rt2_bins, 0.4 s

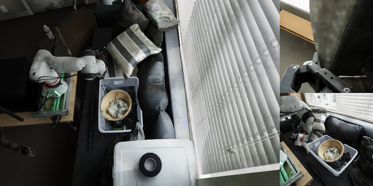R 418 464 291, 59 76 28, 45 -2 -89, 81. Camera 660 -790 1707, 2 45 -89, 100 -6 0

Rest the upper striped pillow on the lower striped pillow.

0 127 127 128 129 129 128 0
